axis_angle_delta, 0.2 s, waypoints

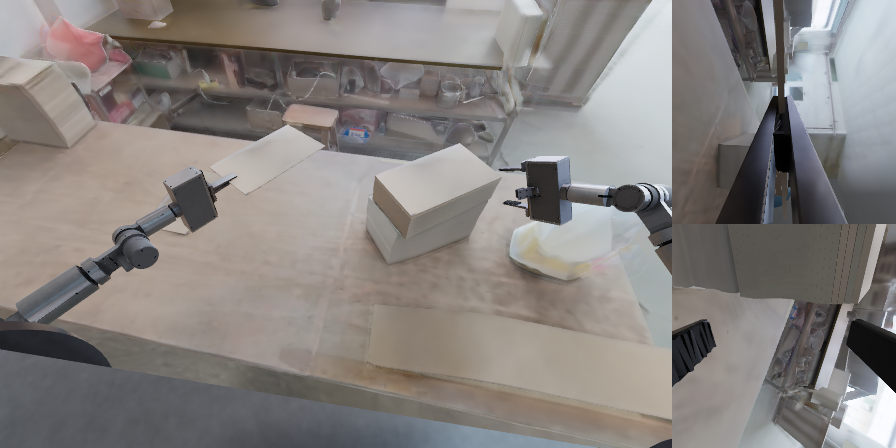R 792 -385 244, 66 47 -59, 48 34 81, 96. L 682 400 273, 83 -56 -5, 4 -3 100, 0. Base. Head 8 52. Camera 61 9 900, 62 9 -78, 14 -99 0

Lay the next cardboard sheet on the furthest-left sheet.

right position: 0.0 0.0 0.0; rotation: -0.96 -0.28 -0.05 0.1; gripper: 9.6
left position: 0.2 5.4 -1.9; rotation: 0.24 0.40 0.89 3.6
base: 0.0 0.0 0.0
